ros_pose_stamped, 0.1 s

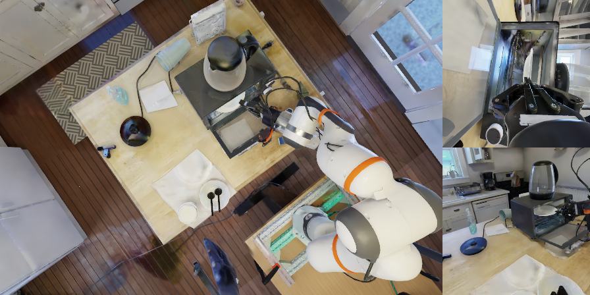R 615 -77 136, 89 32 -32, 30 11 95, 3. Camera 493 142 1126, 3 -3 -100, -62 -78 1
pose: {position: {x: 0.6145, y: -0.0772, z: 0.1363}, orientation: {x: 0.466, y: 0.664, z: 0.478, w: 0.336}}
gripper: {position: 0.0026}

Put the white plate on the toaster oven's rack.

pose: {position: {x: 0.6491, y: -0.0797, z: 0.1234}, orientation: {x: 0.469, y: 0.676, z: 0.465, w: 0.325}}
gripper: {position: 0.0003}
